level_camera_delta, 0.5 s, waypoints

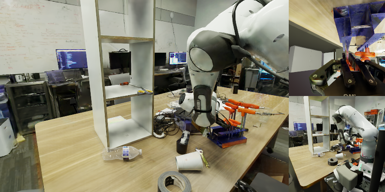R 479 409 768, 83 54 14, -15 -2 99, 10. Camera 536, 0 28 96, 100 0 0

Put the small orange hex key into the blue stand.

R492509501500500506490
